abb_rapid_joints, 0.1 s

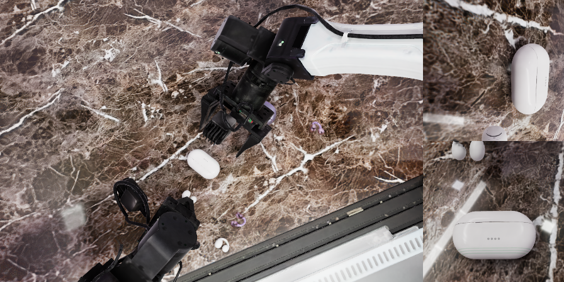R joints 49 131 92 -36 -48 -68, 249 20 43, -39 66 -65, 87 49 -2, 82. L joints -65 76 29 -4 -9 -93, 159 125 56, 41 -48 -78, 38 -69 62, 5. Camera 124 88 753, 17 -7 -98, -38 -93 0
T_ROB_R: MoveAbsJ [48.6,130.7,92.0,-36.0,-47.6,-68.2], vmax, fine, tool0;
T_ROB_R: g_MoveTo 82.1;
T_ROB_L: MoveAbsJ [-64.6,76.3,28.8,-4.4,-9.4,-92.7], vmax, fine, tool0;
T_ROB_L: g_MoveTo 5.4;

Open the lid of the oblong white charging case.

T_ROB_R: MoveAbsJ [54.0,130.2,100.1,-47.6,-31.4,-64.7], vmax, fine, tool0;
T_ROB_R: g_MoveTo 83.1;
T_ROB_L: MoveAbsJ [-64.1,76.2,36.1,-27.1,-6.3,-90.1], vmax, fine, tool0;
T_ROB_L: g_MoveTo 0.0;
